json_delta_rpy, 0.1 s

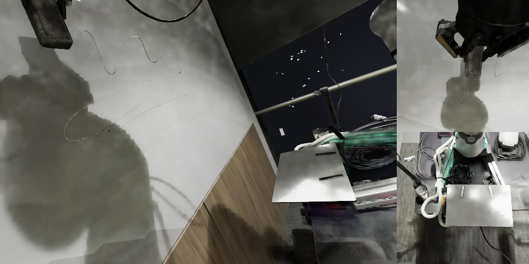R 594 395 734, 85 5 -53, 0 -100 -10, 50. Camera 238 599 437, 60 -78 -17, -76 -48 -45

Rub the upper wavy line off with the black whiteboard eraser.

{"arm": {"position": {"x": -2.5, "y": -3.1, "z": 2.2}, "rotation": {"roll": -0.3, "pitch": -0.3, "yaw": -0.4}, "grip": 0.12}}
